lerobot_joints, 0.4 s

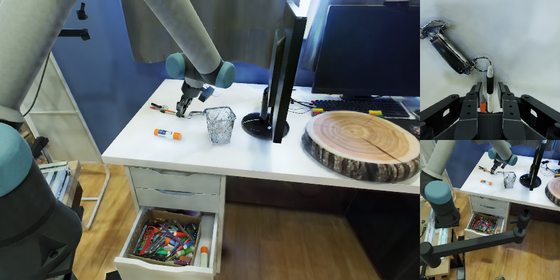R joints -143 -46 94 -132 -66 74, 363 565 26, -33 26 -91, -62 -78 0, 24. Camera 237 -313 490, 23 79 -57, 96 -27 1
{"j1.pos": -143.1, "j2.pos": -45.8, "j3.pos": 94.2, "j4.pos": -131.7, "j5.pos": -66.2, "j6.pos": 74.0, "grip.pos": 29}

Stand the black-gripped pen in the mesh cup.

{"j1.pos": -143.1, "j2.pos": -45.6, "j3.pos": 94.1, "j4.pos": -131.8, "j5.pos": -66.2, "j6.pos": 74.0, "grip.pos": 18}
